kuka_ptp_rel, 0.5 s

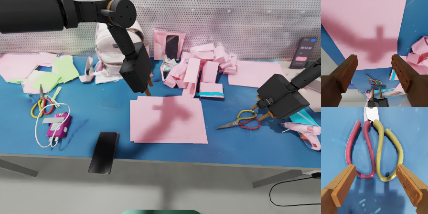R joints 24 49 135 70 -48 49 -96, 578 -397 53, -6 28 -96, 98 22 0, 46. L joints -46 95 35 -60 -144 62 -129, 619 48 154, -3 -30 -95, 99 -12 0, 39. Base. Head 0 57. Camera 237 1 587, 57 1 -82, 1 -100 0

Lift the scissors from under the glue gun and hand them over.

R: PTP_REL {A1 -0.29, A2 0.72, A3 0.59, A4 -0.10, A5 -0.67, A6 1.11, A7 -2.60}
R: GRIP(42.4)
L: GRIP(40.0)
